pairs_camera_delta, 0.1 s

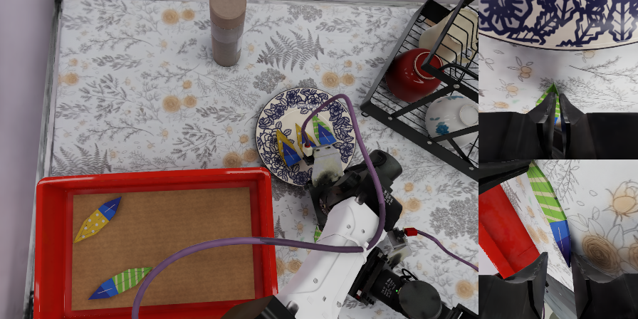R 186 230 688, -66 -33 68, 50 48 72, 28. L 177 125 708, -5 14 99, 97 -24 9, 5. Camera 723, 5 -13 -99

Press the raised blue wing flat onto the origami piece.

R: position x=-1 y=-26 z=-27 rotation rx=+0.5 ry=+0.8 rz=+0.5 grip=+1 | L: position x=-7 y=+3 z=+22 rotation rx=-0.4 ry=-0.8 rz=+0.2 grip=-1
